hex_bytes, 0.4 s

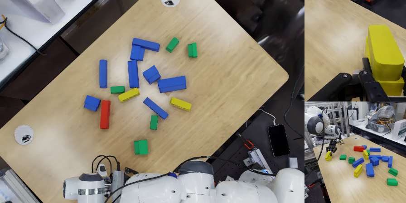R -36 1292 -261, 86 52 -3, -4 1 -100, 31. Camera 1339, 0 100 7, 100 0 0

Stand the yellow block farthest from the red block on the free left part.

788803801800800800FF8
